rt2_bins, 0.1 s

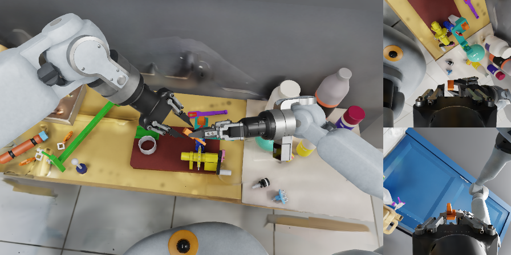R 377 -73 379, 2 99 15, -59 -11 80, 19. L 384 -60 391, -18 -54 -82, 61 -72 34, 29. Camera 84 -4 991, 45 -10 -89, -23 -97 0

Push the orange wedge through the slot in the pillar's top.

0 128 128 128 128 128 128 255 128 128 127 128 128 128 191
